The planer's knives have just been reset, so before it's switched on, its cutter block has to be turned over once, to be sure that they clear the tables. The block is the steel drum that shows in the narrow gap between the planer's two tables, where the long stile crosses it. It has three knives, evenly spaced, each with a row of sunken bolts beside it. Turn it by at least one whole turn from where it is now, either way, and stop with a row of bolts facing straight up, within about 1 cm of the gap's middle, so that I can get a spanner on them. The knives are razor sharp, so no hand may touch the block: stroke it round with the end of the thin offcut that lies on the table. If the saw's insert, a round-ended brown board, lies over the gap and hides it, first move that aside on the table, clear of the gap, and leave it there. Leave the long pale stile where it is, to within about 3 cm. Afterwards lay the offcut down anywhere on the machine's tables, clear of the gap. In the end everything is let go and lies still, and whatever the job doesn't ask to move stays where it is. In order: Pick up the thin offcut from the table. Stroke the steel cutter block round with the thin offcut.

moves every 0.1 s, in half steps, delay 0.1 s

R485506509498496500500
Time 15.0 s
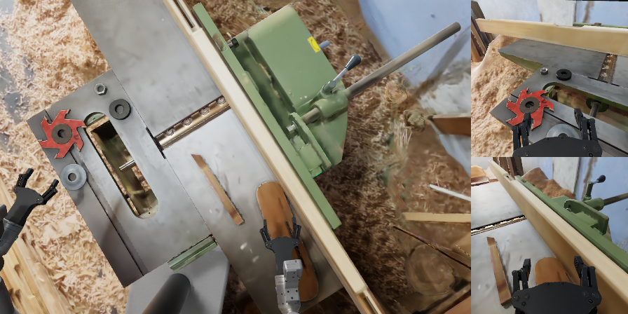C585 R527748227494527596600499506072e490775112 L363751261541528587591500458072e331769133

R469514516496490498500
R440526534492482497494
R419534545488476497494
R397542555486468497491
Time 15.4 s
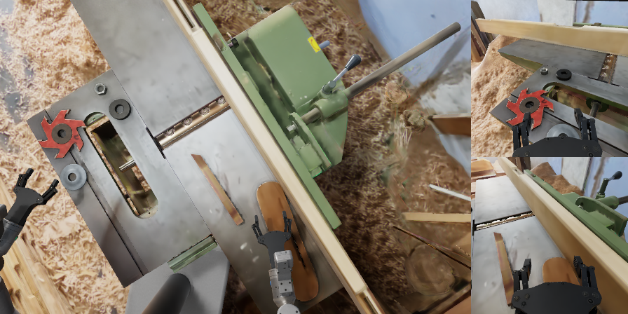C585 R519752232487532594599498515069e492774113 L363751261541528587591500458072e331769133

R390546561484466495494
R386546561484466495491
R388544561486466497493
R405538552486470497492
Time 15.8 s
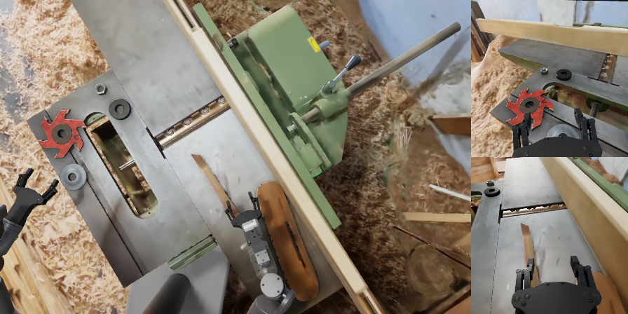C585 R497762243467542584593498537059e497773121 L363751261541528587591500458072e331769133

R419532545488474497495
R440522534492482497495
R455518525494486496500
R477508513498494498500
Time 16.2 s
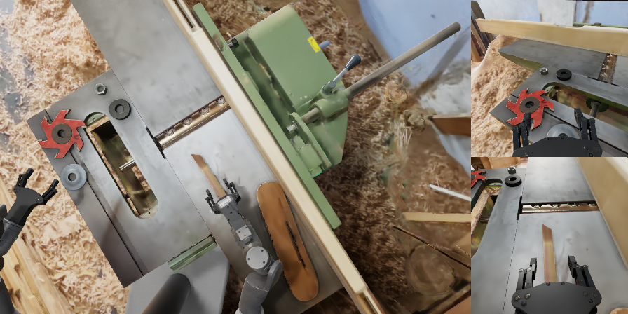C585 R482768251455549574586500552052e501770131 L363751261541528587591500458072e331769133

R494502506
hold
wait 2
R498506504
R499512508
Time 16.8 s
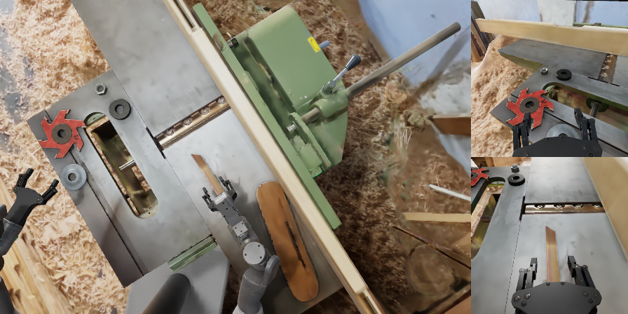C585 R480769253454550574585500553051e500770132 L363751261541528587591500458072e331769133

R497530508500498500494
R496544506500498500494
R496554502
R496554500
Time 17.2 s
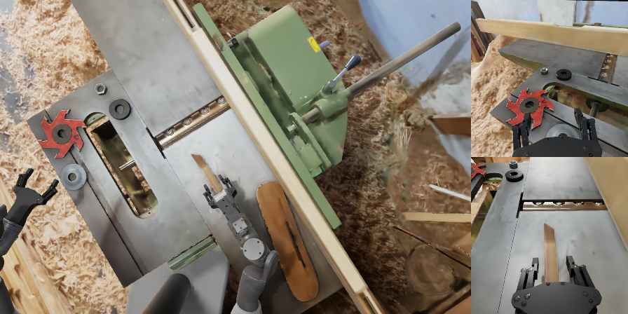C585 R480775254454549574584499554046e499771132 L363751261541528587591500458072e331769133

R498544498
R498536498
R500518498498500500460
R500508498498500500460
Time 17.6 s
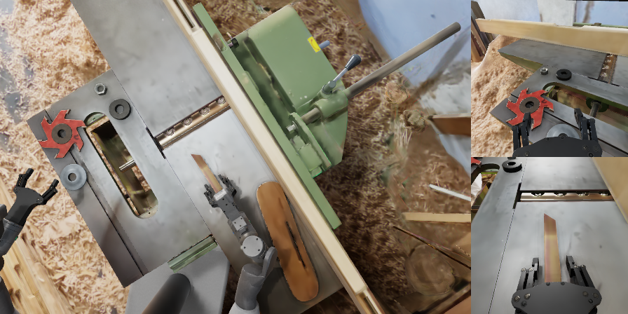C585 R480782254454550573584500554040e497772130 L363751261541528587591500458072e331769133

R500500500500500500467
R498500500500498500476
R500500500500498500476
R500500500500500500476
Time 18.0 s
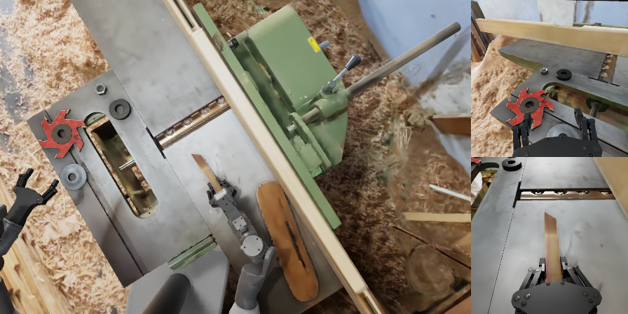C585 R480783254453550573584500554025e497772130 L363751261541528587591500458072e331769133

hold
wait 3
R492484495500502500490
R486468493500506500490
R457456479502516500490
